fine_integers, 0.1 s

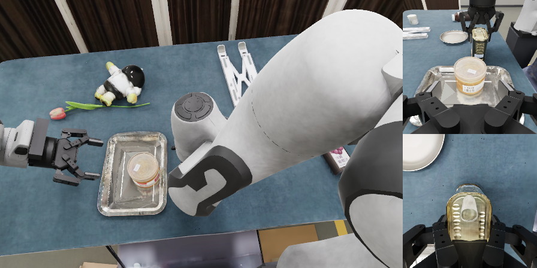R 301 -27 72, 1 0 -100, -100 2 -1, 51. L 345 223 124, -2 -87 -49, -100 2 0, 85. Camera 4 -16 824, 49 -4 -87, -10 -100 -1
30149,-2667,7229,-21908,22353,-112,5071,34539,22330,12412,15594,-15921,9041,8473

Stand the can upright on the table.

30132,-2608,6821,-21831,22437,49,8455,34513,22321,12411,15583,-15921,9038,8482
